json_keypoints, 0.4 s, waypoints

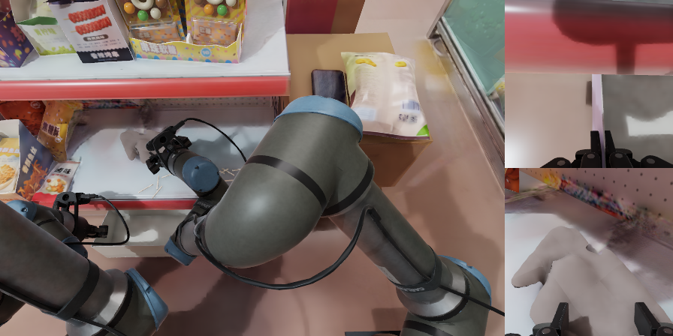R 584 262 201, 64 55 -53, 69 -72 7, 60. L 355 444 78, 21 -11 -97, 2 -99 11, 5. Camera 68 -21 945, 51 0 -86, -2 -100 -1
{"right": {"points": [507.2, 195.2, 265.1, 556.6, 290.7, 198.4, 611.5, 232.8, 204.2]}, "left": {"points": [330.3, 456.7, 194.5, 355.5, 431.1, 79.3, 355.1, 456.3, 76.4]}}

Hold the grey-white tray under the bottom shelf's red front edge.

{"right": {"points": [479.1, 196.4, 263.9, 528.5, 291.5, 197.0, 583.0, 234.3, 202.7]}, "left": {"points": [329.9, 456.5, 204.2, 355.3, 431.5, 89.0, 354.9, 455.5, 86.2]}}
